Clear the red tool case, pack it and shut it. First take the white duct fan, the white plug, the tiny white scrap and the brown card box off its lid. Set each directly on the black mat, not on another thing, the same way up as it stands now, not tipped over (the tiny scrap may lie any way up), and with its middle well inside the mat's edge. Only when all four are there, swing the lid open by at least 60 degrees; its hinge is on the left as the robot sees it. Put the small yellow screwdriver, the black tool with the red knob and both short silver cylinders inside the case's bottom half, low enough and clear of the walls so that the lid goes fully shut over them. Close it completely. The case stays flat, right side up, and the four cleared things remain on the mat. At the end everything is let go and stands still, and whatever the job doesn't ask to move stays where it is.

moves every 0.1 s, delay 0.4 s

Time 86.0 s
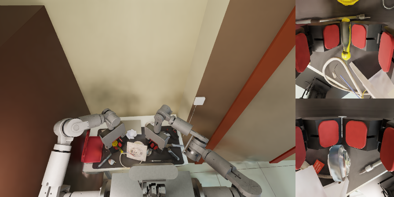C549 R519818387498600500577502436001e581714354 L447812385504600495575500566003e409664343

hold
R500491500500500500505
R501482501
R501487501
R500497500
hold
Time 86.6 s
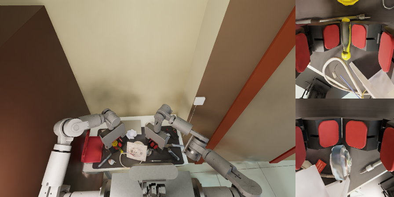C549 R520817387498600501577502436001e581713354 L447812385504600495575500566003e409664343

hold
hold
hold
R500493501500500500540
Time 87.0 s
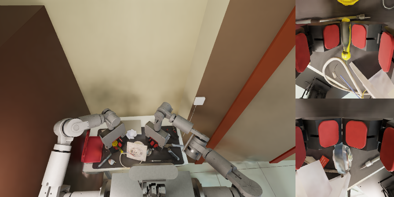C549 R519812388498600501577502436001e581711355 L447812385504600495575500566003e409664343

R501486502500500500540
R500485501500500500540
R500486500500500500540
R500491500500500500540
R500495500500500500530
R499498500500499500519
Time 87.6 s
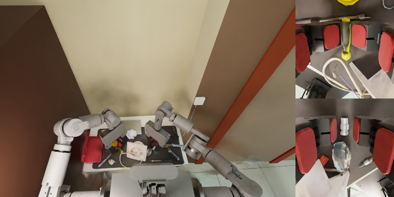C549 R520809388498600501577502436050e581709355 L447812385504600495575500566003e409664343

R500499500500500500506
hold
hold
hold
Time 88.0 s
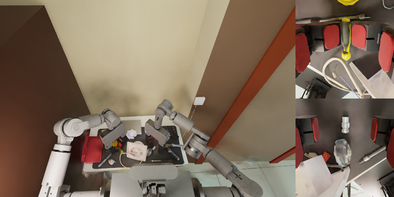C549 R520806388498600501577502436105e580707355 L447812385504600495575500566003e409664343

hold
R499501499500500500495
R498502499500500500495
R497506499500500499493
R498509499500500499493
R498512499500499500493
R499514500500500500493
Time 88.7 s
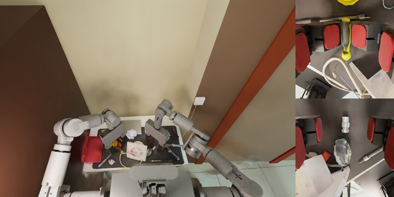C549 R519806388498600501577502436098e580707355 L447812385504600495575500566003e409664343

R500514500500500500493
R500512500500500500493
R500509500500500500493
R500507500500500500493
